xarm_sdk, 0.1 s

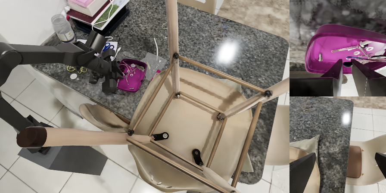R 348 -391 277, 76 2 -65, 2 -100 0, 86. L 366 234 48, 34 -50 -79, 89 45 10, 10. Camera 21 -10 648, 43 17 -89, 36 -93 0
right.set_servo_cartesian([347.6, -390.9, 277.1, 179.7, -49.3, 1.6])
right.set_gripper_position(850)
left.set_servo_cartesian([365.7, 233.9, 47.8, 173.1, 36.9, 112.8])
left.set_gripper_position(98)

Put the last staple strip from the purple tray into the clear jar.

right.set_servo_cartesian([347.6, -390.9, 277.1, 179.8, -49.4, 1.5])
left.set_servo_cartesian([365.8, 233.6, 44.4, 173.3, 36.7, 112.8])
left.set_gripper_position(24)
